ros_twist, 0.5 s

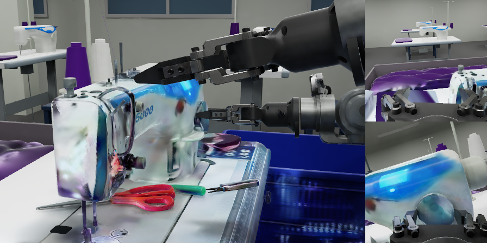R 354 -244 119, 100 2 -7, 0 -96 -27, 64. L 302 216 267, 96 -13 -24, -14 -99 -3, 89. Camera 169 648 327, 24 -94 -23, -97 -25 0

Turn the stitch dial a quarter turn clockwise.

right_twist: {linear: {x: 0.000, y: -0.001, z: 0.000}, angular: {x: 1.23, y: 0.00, z: 0.00}}
right_gripper: {position: 0.023}
left_twist: {linear: {x: 0.000, y: 0.000, z: 0.000}, angular: {x: 0.00, y: 0.00, z: 0.00}}
left_gripper: {position: 0.089}
